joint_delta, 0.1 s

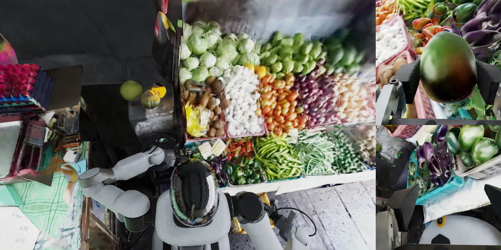R joints -139 68 69 99 62 -18 -60, 94 -395 618, 74 46 -48, -4 -69 -73, 76. L joints 14 -39 52 -109 6 -10 23, 365 -63 658, 12 -85 -52, -65 33 -69, 57. Camera -94 26 1868, 50 -3 -86, -6 -100 1

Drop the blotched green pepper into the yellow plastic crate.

R536493484544503510489505 L541425489513566523455490
